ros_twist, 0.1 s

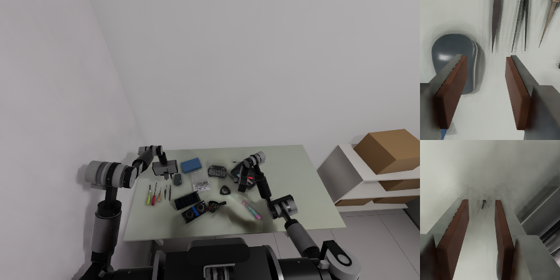R 508 -211 52, 0 1 -100, 97 -25 0, 17. L 573 265 110, 0 0 -100, -10 100 0, 26. Camera -40 27 1152, 67 -4 -74, -5 -100 0

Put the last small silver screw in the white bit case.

right_twist: {linear: {x: -0.001, y: -0.010, z: -0.001}, angular: {x: 0.00, y: 0.00, z: 0.00}}
right_gripper: {position: 0.018}
left_twist: {linear: {x: 0.000, y: 0.000, z: 0.000}, angular: {x: 0.00, y: 0.00, z: 0.00}}
left_gripper: {position: 0.025}
